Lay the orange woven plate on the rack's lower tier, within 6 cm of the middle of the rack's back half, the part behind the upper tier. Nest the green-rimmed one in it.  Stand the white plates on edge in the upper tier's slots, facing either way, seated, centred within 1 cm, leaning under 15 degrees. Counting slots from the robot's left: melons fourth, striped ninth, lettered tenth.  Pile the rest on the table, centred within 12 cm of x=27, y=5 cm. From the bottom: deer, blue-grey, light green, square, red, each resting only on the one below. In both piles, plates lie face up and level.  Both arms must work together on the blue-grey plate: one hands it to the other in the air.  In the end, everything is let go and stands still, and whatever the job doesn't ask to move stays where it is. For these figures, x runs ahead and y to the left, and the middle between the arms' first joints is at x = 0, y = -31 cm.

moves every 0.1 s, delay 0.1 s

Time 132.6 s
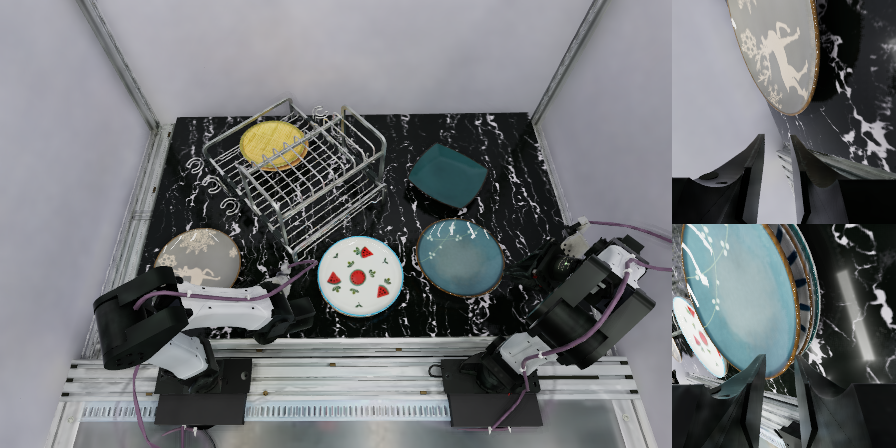C560 R600723345456572554565567464020 L433724330442553562538585463020

hold
R500503500498500502500
R501506502497500503500
R503510503496500505500
R504512504495500506500
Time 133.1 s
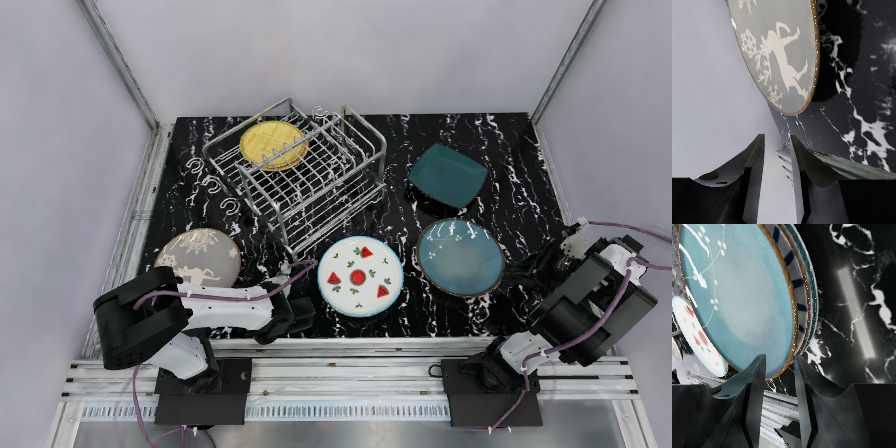C560 R601724345454572552563568462020 L433724330442553562538585463020

R505512504495500506500
R505511505495500505500
R501510505496498504500
R497508505497497503500
